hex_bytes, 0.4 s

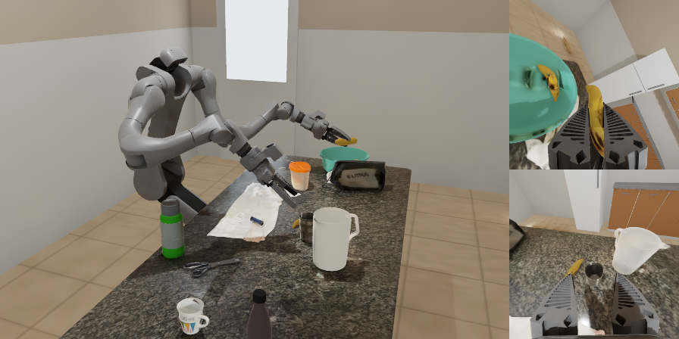R 140 663 1512, 70 71 -8, -11 0 -99, 99. L 448 636 2142, 88 42 -22, 26 -82 -52, 32. Camera 829, 0 34 94, 100 0 0

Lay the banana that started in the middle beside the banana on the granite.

7D27E280480B7F380129D56894C7F475E6FC861BFF
